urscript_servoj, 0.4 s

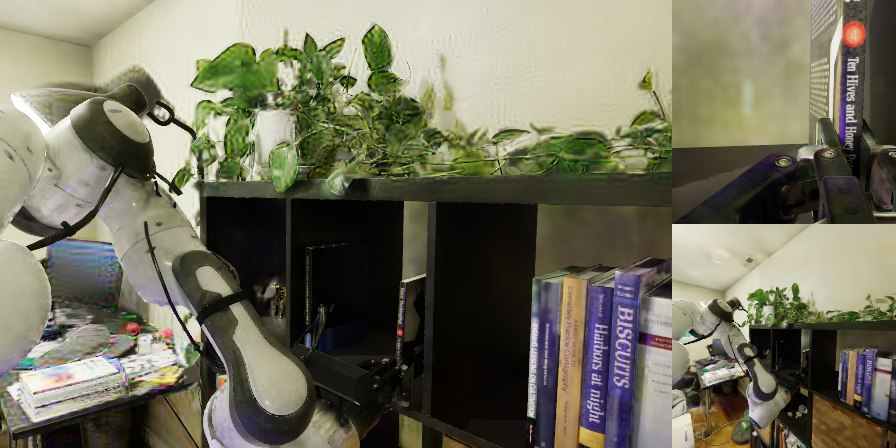R joints 57 60 -45 -139 -147 85 40, 625 -23 70, 96 2 29, 4 -100 -5, 13. Camera 23 -448 346, 72 69 -7, 70 -72 1
servoj([0.9954, 1.0424, -0.7937, -2.4327, -2.5733, 1.4795, 0.6975])
rq_move(218)

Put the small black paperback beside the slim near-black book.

servoj([0.9940, 1.0375, -0.7914, -2.4319, -2.5600, 1.4841, 0.6963])
rq_move(255)
